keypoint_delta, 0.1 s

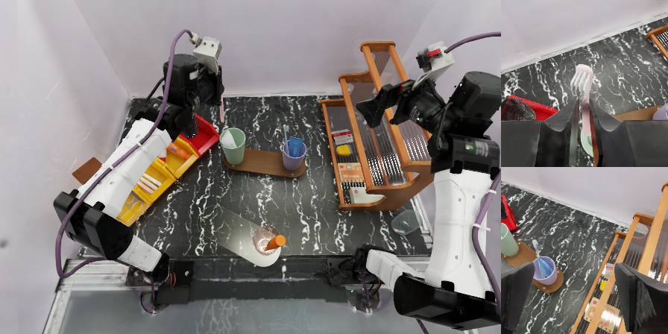R 289 441 448, -43 18 89, 90 0 43, 90. L -96 500 559, 36 30 88, 93 -1 -37, 7. Camera 849, -2 86 51, 100 2 0

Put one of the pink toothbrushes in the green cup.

R500500500496500498504500502 L512508494520474496536472495
